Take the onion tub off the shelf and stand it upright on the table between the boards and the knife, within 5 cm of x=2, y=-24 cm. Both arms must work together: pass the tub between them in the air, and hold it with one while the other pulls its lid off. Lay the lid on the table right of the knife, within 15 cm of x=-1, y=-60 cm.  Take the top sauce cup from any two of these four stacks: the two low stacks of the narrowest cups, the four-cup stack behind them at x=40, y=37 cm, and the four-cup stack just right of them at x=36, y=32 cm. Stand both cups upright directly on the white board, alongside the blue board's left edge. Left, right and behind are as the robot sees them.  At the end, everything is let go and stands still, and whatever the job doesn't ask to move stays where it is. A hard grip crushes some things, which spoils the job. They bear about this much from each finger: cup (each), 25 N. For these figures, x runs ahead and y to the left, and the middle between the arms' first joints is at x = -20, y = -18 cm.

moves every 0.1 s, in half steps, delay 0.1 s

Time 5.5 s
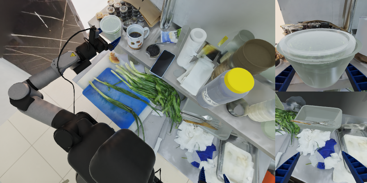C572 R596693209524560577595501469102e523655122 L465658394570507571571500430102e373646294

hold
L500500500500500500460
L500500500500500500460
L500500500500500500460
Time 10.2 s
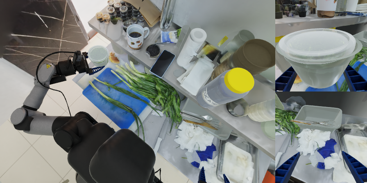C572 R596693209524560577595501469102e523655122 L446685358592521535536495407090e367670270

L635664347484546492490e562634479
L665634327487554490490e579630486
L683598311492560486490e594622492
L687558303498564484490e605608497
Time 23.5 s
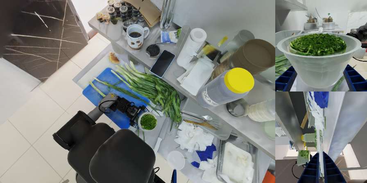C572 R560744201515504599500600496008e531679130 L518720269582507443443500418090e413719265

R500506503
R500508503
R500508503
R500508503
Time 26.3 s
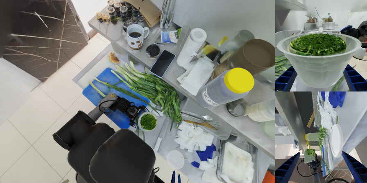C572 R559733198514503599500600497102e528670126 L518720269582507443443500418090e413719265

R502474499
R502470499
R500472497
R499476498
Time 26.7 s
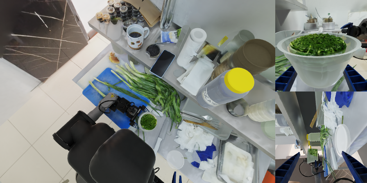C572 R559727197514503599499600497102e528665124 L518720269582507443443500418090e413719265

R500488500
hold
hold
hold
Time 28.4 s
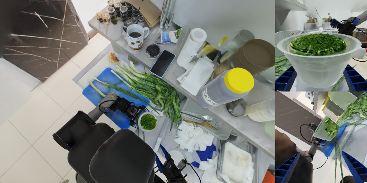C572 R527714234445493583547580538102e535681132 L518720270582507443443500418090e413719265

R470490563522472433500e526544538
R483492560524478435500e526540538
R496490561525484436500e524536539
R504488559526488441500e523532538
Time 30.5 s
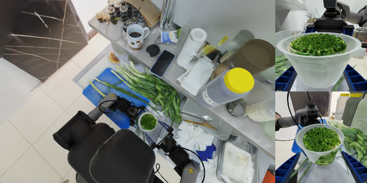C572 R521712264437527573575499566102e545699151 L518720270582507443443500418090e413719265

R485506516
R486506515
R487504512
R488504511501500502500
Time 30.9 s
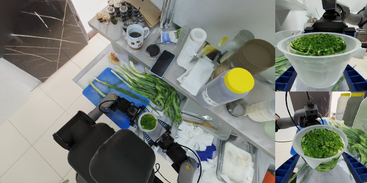C572 R519713267437527573575499566102e544701154 L518720270582507443443500418090e413719265

R490504510
R490504510
R495502506
R494502505
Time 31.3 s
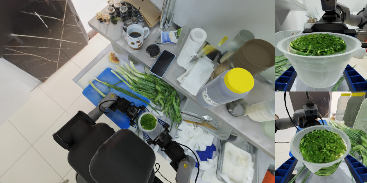C572 R517714269437526573575499566102e544703155 L518720270582507443443500418090e413719265

R493502508
R493502508
R493502508
R494504505
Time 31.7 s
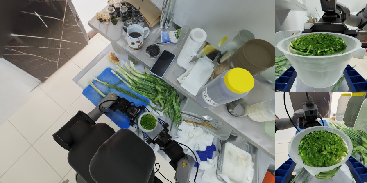C572 R516714270437526573575499566102e544703156 L518720270582507443443500418090e413719265

R494502505
R495502506
R495502506
R495502506
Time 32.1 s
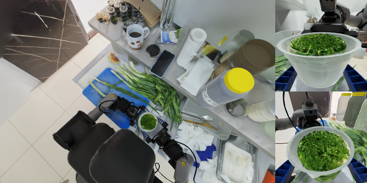C572 R515715271437526573575499566102e544704157 L518720270582507443443500418090e413719265

R495502506
R494502505
R494504505
R495502506
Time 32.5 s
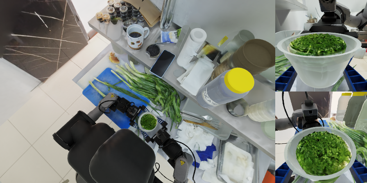C572 R514715272437526573575499566102e544704158 L518720270582507443443500418090e413719265

R495502506
R497502502
hold
hold
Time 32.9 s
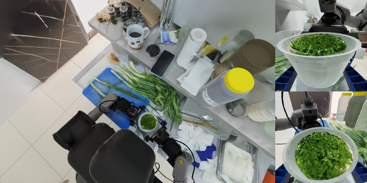C572 R514715273436526573575499566102e544705158 L518720270582507443443500418090e413719265

hold
R498500501501500502460
R498500501501500502460
R500500500500500500460
R500500500500500500460
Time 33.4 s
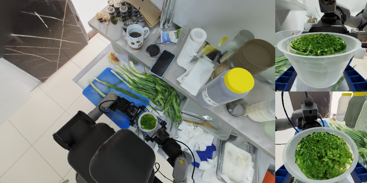C572 R513715273436526573575499566097e543705158 L518720270582507443443500418090e413719265

R500500500500500500460
hold
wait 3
L500500500500500500514
L500500500500500500513
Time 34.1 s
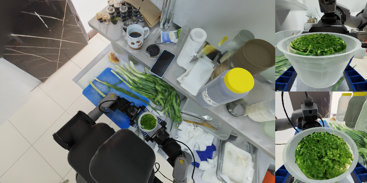C572 R513715273436526573575499566097e543705158 L518720270582507443443500418090e413719265

L500500500500500500511
hold
hold
hold
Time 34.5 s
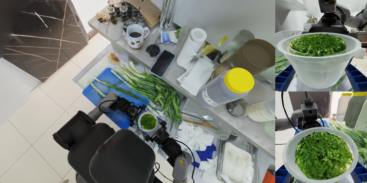C572 R513715273436526573575499566097e543705158 L518720270582507443443500418101e412718265

hold
R510500493 L490500507
R519500486 L482500513
R527502482 L477502520e462484529
R527502482 L476502518e455478536
R519502488 L482506509
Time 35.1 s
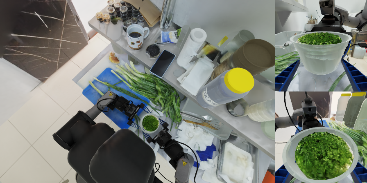C572 R516715271436525573575499566097e544704157 L515719272582506443443501418101e410717268

R514510492 L483504510
R512518493 L479500516500496500500
R517524492497500500490 L476500521501494502500e462478516
R516524495 L474498519e458474521
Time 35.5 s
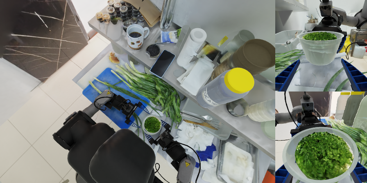C572 R520718269436526573575499566097e544703156 L511719275583507444444500417101e404715270

R516522495 L474500515501498502500
R515522494499500498490 L476500518501496502500
R512516496 L479500516
R507518500 L481496514501494502500e471482504
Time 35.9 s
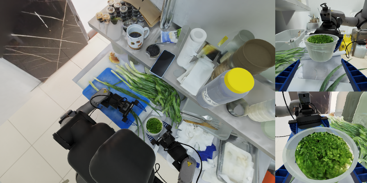C572 R523723268437528572575499566097e544703156 L506719278584507446446500416101e398711272

R506524501 L481492514501490502500e466478501
R503526500498500501490 L480494513500490503500
R501524502 L481494514501492502500
R501522502 L484494515501492502500
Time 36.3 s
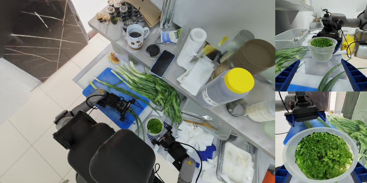C572 R525728268437528572575500566097e543704156 L502717280587508451451500413101e393708271

R500520500499498498490 L485494514501492502500
R498516501 L487496512501494502500
R500514503 L488496511501494502500
R500514503 L488496511500494500500
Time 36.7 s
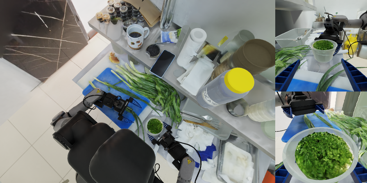C572 R525731268437530572575500566097e543704157 L500716282588509454454501411101e390706269

R498510501 L492496509
R498508501 L493498508500496500500
R498508501 L492498506
R498508501 L492496506501496502500
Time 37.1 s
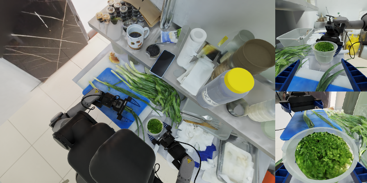C572 R525734268437530572575500566097e543705158 L498715284590509457457500410101e389705268

R496508501 L493496508
R496508501 L493498508501496502500
R497506500 L495500506
R498506501 L495498506500496500500
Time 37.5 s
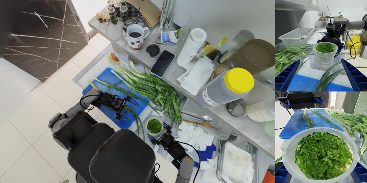C572 R525736268437530572575500566097e542705158 L497715285591510459459501409101e388705267

R497506502 L495498506
R497506502 L495498506
R498506501 L495498506500496500500
R497504500 L494498505
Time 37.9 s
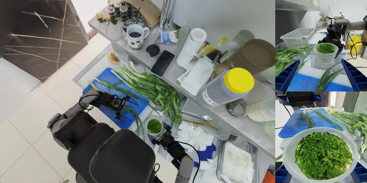C572 R525738268437530572575500566097e542706158 L496714285591510460460500408101e387704266

R496504501 L495498504
R496506501 L496496505501496502500
R497506500 L495496506
R498506501 L495500506
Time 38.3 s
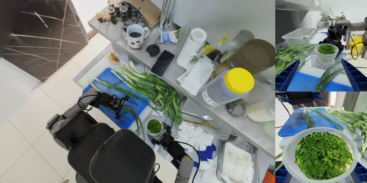C572 R525739268437530572575500566097e542706159 L495714286592510462462500408101e386703265

R497504502 L496500505
R497500502 L497500502
R496498501
hold
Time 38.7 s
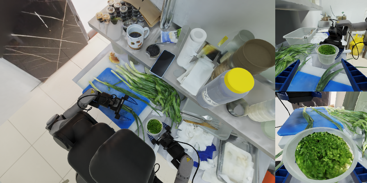C572 R525740268437530572575500566097e541706159 L495714287592510463462500407101e386703265

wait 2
R498498501500500500514 L498500501500498500460
R500498500500500500507 L500500500500498500460
R500498500500500500506 L501500502500500500468
L501500502500500500487
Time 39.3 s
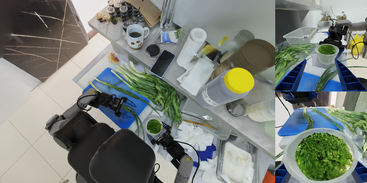C572 R525740268437529572575500566101e541706159 L494714287592511463463500407065e385703264

hold
hold
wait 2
R508498491 L492494506501498502500
R515494484 L484486512500496503500
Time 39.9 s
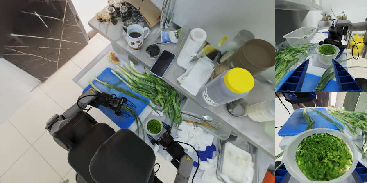C572 R525739268437529572575500566102e541706159 L494713287592511463463500407057e385702264

R520492477 L479482516501494504500
R520492477 L480484517502494503500
R514496485 L488490511
R512494486 L487490510501498502500
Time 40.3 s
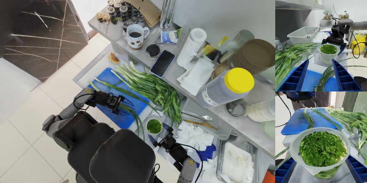C572 R528738264437529572575500566102e542704157 L491710289593513466466500406057e382700264

R514488482 L484484512501496504500
R517486480e517478480 L481482514502496506500
R517486480e519476478 L481482514502496503500
R516488478 L479484516502494503500
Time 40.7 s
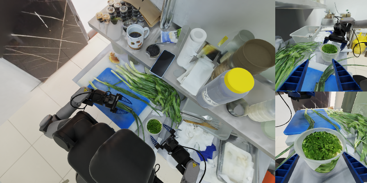C572 R531735261437529572575500566102e544702154 L488707292594516469468500405057e380697264

R517486480 L479484516501494504500
R514488482 L484486512
R515488484 L484486512502496503500
R516486481 L482484513502496503500
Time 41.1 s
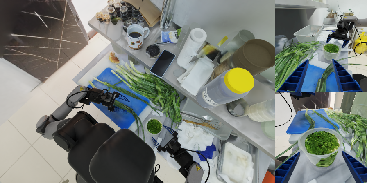C572 R534732258437529572575500566102e546699151 L484704295594518472472500404057e378694263

R517486480e516474481 L481482514501496504500
R517486480e519470478 L479484516501496504500
R512494486 L486490508
R505500494 L494496502
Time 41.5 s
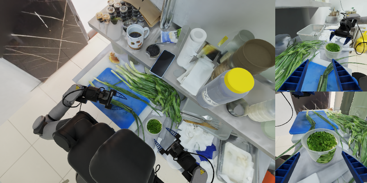C572 R537729254437529572575500566102e548695149 L481701297595520475474500403057e376691262

hold
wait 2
L493504508500498503500e497494502
L476514531497492510500e488482504
L448528564493482518500e478462507
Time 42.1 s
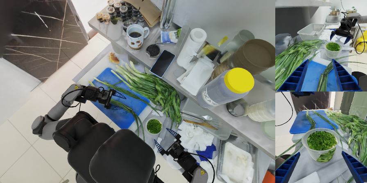C572 R537729254437529572575500566102e549694148 L479702299595522476476499403057e374689263

L419534593491474524500e469442508
L391532619490466530500e464424515
L370520640492460533500e466408521
L353500655496456535500e470396527
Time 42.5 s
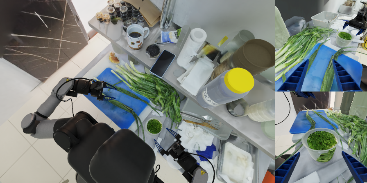C572 R537729254437529572575500566102e549694148 L461707319592538492496490401057e369677265

L348472661500454533500e479388536
L353438667503454530500e491384544
L370408667506456525500e504384555
L401382664512462519500e517390562
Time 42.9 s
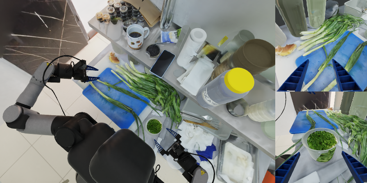C572 R537729254437529572575500566102e549694148 L432699352580557520530492405057e365655273

L433370658515466514500e530402570
L467364647516472505500e539416573
L499368633516478498500e548432574
L523380620514482492500e553448575
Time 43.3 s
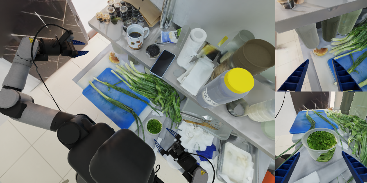C572 R537729254437529572575500566102e549694148 L421672383569558543551503414057e372637287

L538396604510486487500e554464569
L543416588508488484500e551478562
L544436572505490484500e545490554
L535454556504492485500e538498544
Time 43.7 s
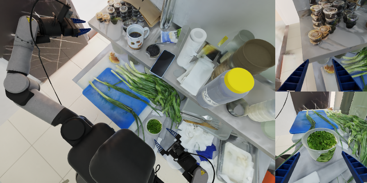C572 R537729254437529572575500566102e549694148 L429652403570548553559503419057e382630300

L526468541502496489500e528500531
L514484525501496494500e517500520
L507494510e506500505
hold
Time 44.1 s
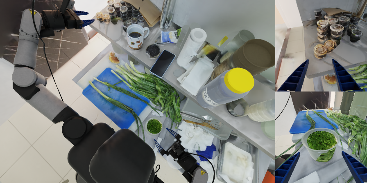C572 R537729254437529572575500566102e549694148 L433647410571543556562500421057e387629306

hold
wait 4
L506506505
L514510512
L520514513
